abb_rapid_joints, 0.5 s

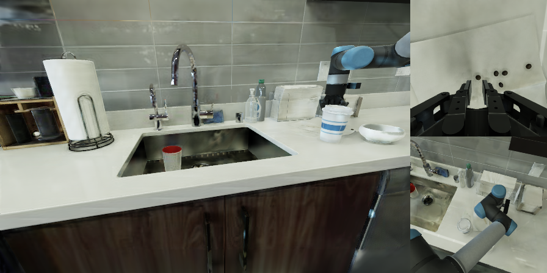R joints -225 -64 90 -115 -90 61, 542 -358 43, -1 0 -100, -96 28 1, 18. Camera 135 530 239, 84 -43 -33, -47 -88 -4
MoveAbsJ [-225.2,-64.5,89.9,-115.3,-90.2,61.3], vmax, fine, tool0;
g_MoveTo 18.2;

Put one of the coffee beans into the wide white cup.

MoveAbsJ [-225.7,-63.8,90.4,-116.4,-90.1,60.9], vmax, fine, tool0;
g_MoveTo 18.1;
